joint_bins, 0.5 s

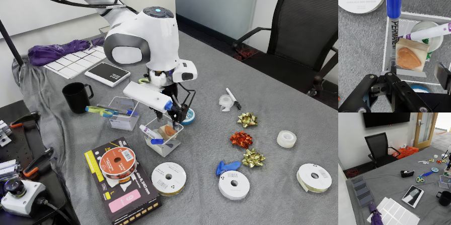R joints -7 32 -20 -115 16 144 -54, 541 -272 87, -1 -2 -100, -28 96 -2, 60. Camera 260 -722 613, 40 62 -67, 81 -58 -5

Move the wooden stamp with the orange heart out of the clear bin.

123 138 132 132 132 134 125 174
